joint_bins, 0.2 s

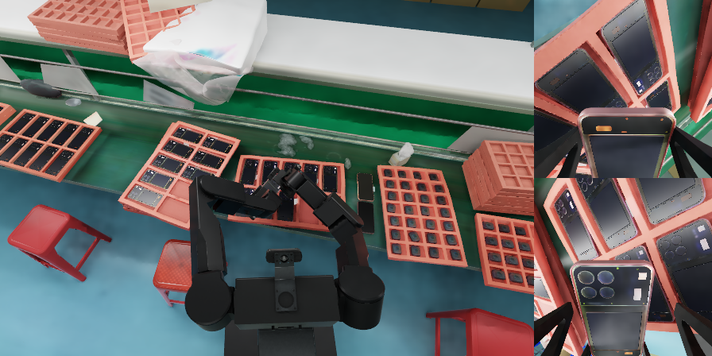R joints -55 9 49 -77 -110 -78 26, 558 -12 155, 35 37 -86, -52 -69 -50, 97. L joints 87 -9 -125 94 -100 -57 60, 495 66 134, 46 28 -84, 51 69 51, 76. Camera -149 40 1312, 54 0 -84, -3 -100 -2

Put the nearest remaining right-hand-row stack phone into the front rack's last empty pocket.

128 128 128 128 128 128 128 252 128 129 128 127 127 127 130 92
